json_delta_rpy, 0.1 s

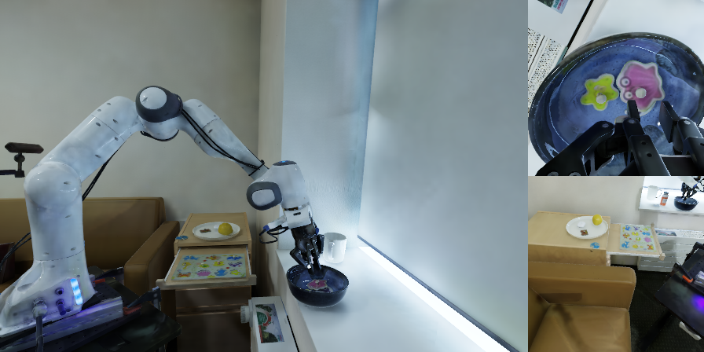R 502 -508 116, 17 -22 -96, 94 -25 23, 27. Camera -204 -851 506, 79 60 -13, 61 -79 0

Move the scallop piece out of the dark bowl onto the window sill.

{"arm": {"position": {"x": 0.0, "y": -0.1, "z": -0.3}, "grip": 0.30}}
